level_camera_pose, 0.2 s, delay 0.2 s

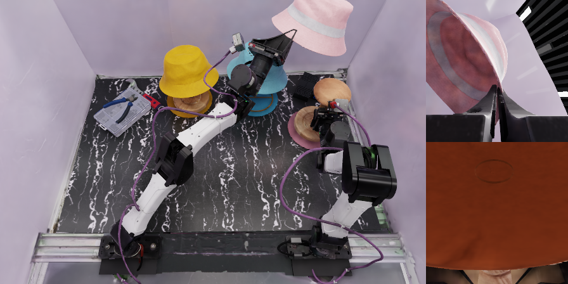R 385 831 611, 12 4 99, 99 0 -12, 31. L 204 512 643, 45 -55 71, -35 -83 -43, 0. Camera 958, -2 86 50, 100 2 0
R596708403512504599599500488031 L551628411545445571465417457000

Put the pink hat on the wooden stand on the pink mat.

R596711403511510599599501489000
